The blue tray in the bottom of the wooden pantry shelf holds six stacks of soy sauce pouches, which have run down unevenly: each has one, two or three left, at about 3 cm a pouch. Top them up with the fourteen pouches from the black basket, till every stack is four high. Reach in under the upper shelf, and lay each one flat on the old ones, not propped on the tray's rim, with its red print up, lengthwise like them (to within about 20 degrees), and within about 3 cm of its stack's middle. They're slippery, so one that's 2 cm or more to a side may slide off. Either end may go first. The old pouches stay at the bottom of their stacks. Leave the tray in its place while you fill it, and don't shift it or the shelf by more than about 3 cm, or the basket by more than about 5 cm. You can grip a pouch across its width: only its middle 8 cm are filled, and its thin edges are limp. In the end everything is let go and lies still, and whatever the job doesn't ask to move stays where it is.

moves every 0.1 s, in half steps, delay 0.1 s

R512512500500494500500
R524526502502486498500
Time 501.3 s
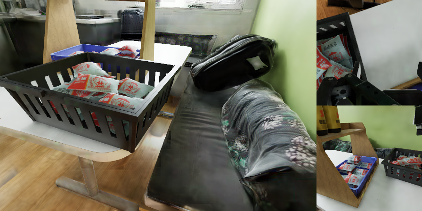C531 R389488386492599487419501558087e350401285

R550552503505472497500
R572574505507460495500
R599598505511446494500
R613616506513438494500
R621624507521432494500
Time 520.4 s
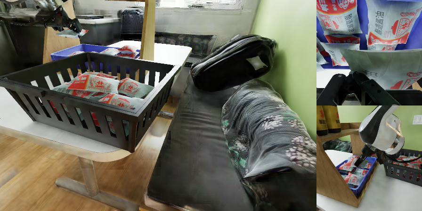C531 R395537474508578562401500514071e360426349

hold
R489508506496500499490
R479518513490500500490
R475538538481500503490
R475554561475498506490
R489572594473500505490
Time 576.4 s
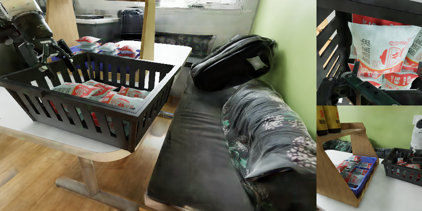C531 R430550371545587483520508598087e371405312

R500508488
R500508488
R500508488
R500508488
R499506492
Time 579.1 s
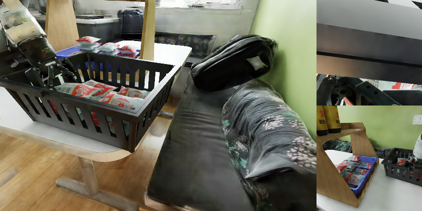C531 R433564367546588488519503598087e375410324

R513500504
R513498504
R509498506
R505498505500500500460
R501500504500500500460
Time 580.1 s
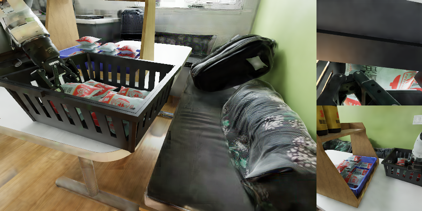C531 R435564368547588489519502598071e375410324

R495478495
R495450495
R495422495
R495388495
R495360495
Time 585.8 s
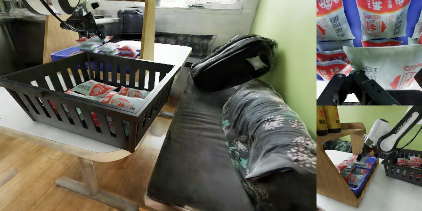C531 R423544481509583555402498519071e393438349

R523524646514476492490
R515522631507484493490
R509514607505490493490
R505506588504492491490
R500500569502494490490
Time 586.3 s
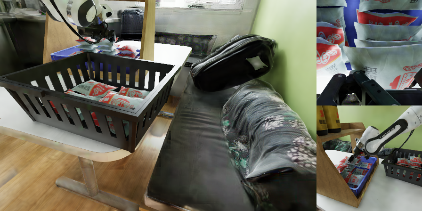C531 R427550501502579562401495509071e400461357

R497500552500492490490
R495500538500492490490
R493502525500492490490
R491502519500492490490
R489502514498492489490
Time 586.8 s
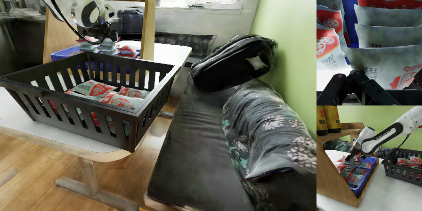C531 R429550507502578563401495509071e399469360

R488502512498492489517
R486502512498492489517
R486502510497494491517
R490502508497496493510
R496502501
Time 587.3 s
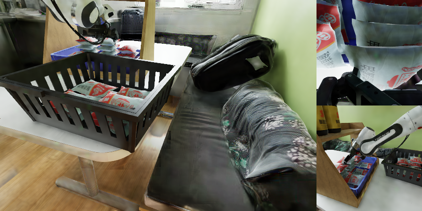C531 R427550509503578563400499506088e398470361

R502502498
R503502496
R503502494
R503502496
R501502496
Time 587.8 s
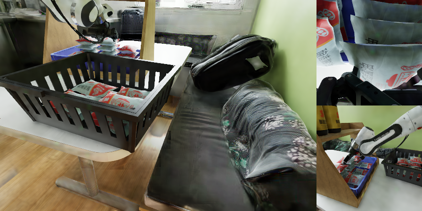C531 R427550509504578562400500506088e397470361

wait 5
R497492485
R495482473502500500500
R494468454508500501500
R493454436514500500500
R493448403514500500500
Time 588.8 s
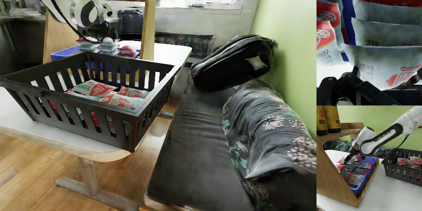C531 R427549508504577564400500506088e398467360

R487446378512500500500
R488454341504502503500
R489460313493506503500
R498468296477522504500
R505472290464534506500
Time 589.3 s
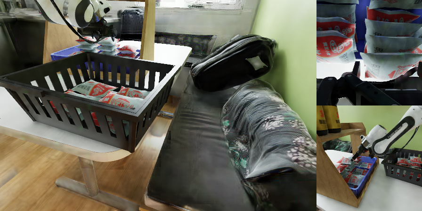C531 R430543490506573568400500509088e402449350

R515472291456548508500
R522472297451556512500
R530472298452562516500
R531472302456566519500e414396434
R535478303464568520500e429412432
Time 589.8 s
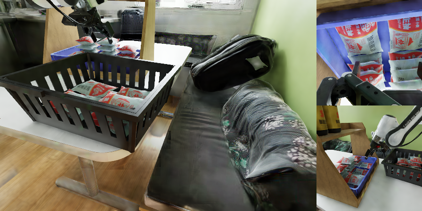C531 R437541458518589542407501537087e392427339

R535482305470568519500
R534486309478568518500
R534488311483568517500
R535490313489568514500
R533490317494568511500
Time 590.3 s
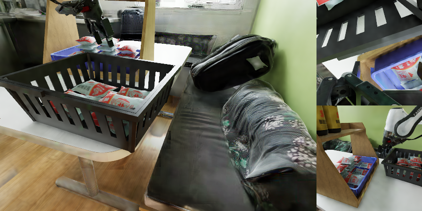C531 R449538426522596516430504572087e385416329

R530494319499568506500
R528496318502568502500
R530502319503568496500
R530504320506566491500
R531512325507566485500
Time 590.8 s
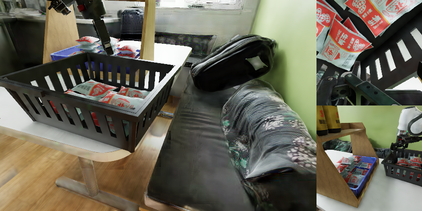C531 R462538391527596502472506596087e382409318

R531520329508564479500
R527534340508562477500
R521544349509560475500
R512554378508552479500
R505560401505546483500
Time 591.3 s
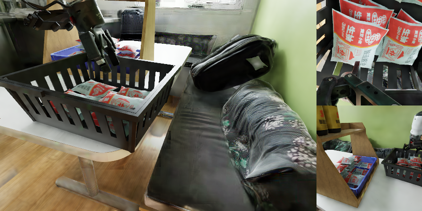C531 R471543363540591490509507599087e382407312

R497556435504532489500
R496554457503524492500
R492540478505514497500
R489528492504506499500
R489518502
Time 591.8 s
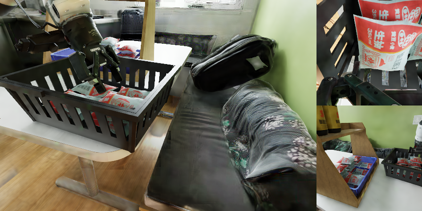C531 R473549350545587481528506596087e384408313

R489514506
R488514508506498503500
R488514508506498503500
R489514506
R489510502
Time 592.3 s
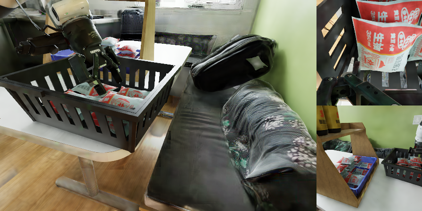C531 R473550350546587483528504596087e385409313

R490508498
R494502499
R496500497
hold
hold
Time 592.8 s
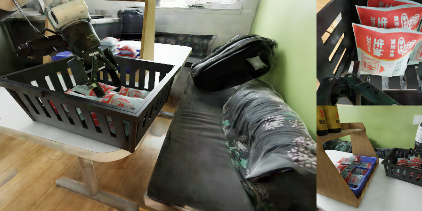C531 R471552350545588484528504596087e385409314

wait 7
R500504500498502500500
R502512500
R506528499
R513544496
R517556495
R525562496
R531558499
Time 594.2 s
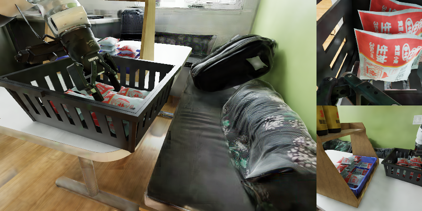C531 R471556349545588483529504596087e387410316

R532552502
R530542503
R526534505
R520528502
R518524503
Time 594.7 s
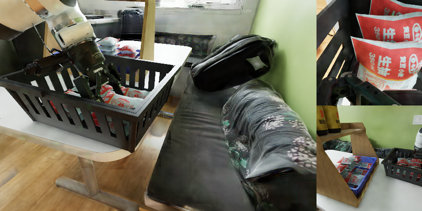C531 R473562348544588483529504596088e391414321

R518518503
R515516505
R515512505
R515510505
R513510504
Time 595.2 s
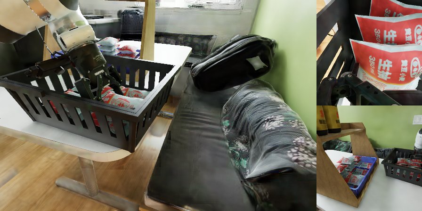C531 R474563348544588483529504596088e392415323

R513510504
R511510504498500500460
R509508504498500500460
R506506503498500500460
R500506500498500500460
R498506498498500502460
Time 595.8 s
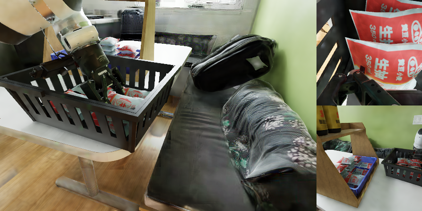C531 R476563349545587483529504596071e393416324

R498506498498500502460
R498494498498502502460
R498480498
R498454498
R496426497
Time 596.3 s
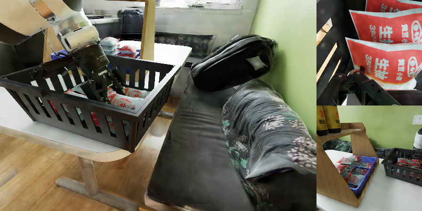C531 R476563349545588482529505596071e392416323

R496392497
R497360495
R492350490
R484354487
R477378484
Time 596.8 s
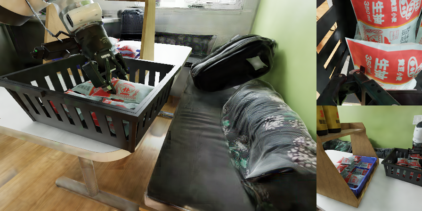C531 R479551351546587481530506595071e388411317

R473402483
R473432483
R475452483
R478466486
R480470486
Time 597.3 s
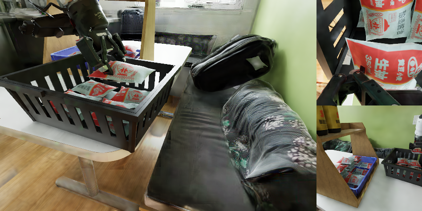C531 R478540350546587481529505595071e382406309

R482470489
R484468489
R487468492
R493470495
R496476499
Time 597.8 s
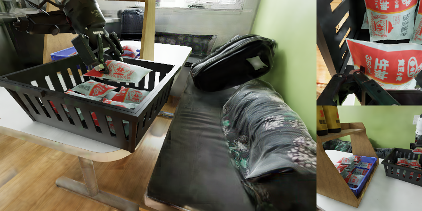C531 R476539349544588480530507595071e380405307

R498486500
R500496502
R502504502
R504506503
R506506503
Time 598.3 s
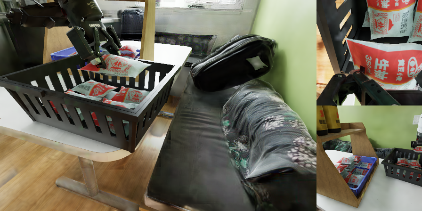C531 R475536348544588481529505595071e378404303

R506506503
R506506503
R506506503
R506506503
R505504505
R507500505
R507498505
R505498505
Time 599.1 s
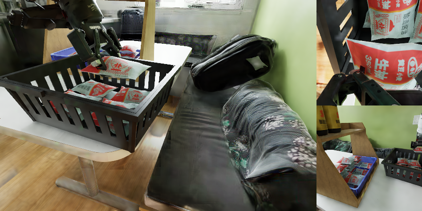C531 R475536348544588481529506595071e379404304

hold
hold
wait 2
R495500519502494502490
R493500539503486505490
R487500575504470513490
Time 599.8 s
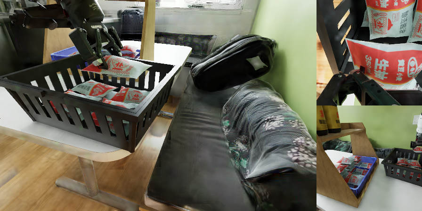C531 R475536350544588482528505596071e379405305

R486498603503458519490
R482498637500444524490
R479496661497434526490
R479498677496426524490
R482500682494422521490
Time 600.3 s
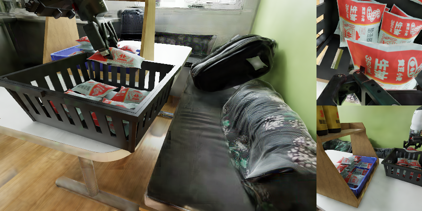C531 R470535375534594497496505600071e380407311

R484502680491422515490
R487502676490422508490
R487502674491424503490
R489502675494424497490
R491500675500424490490
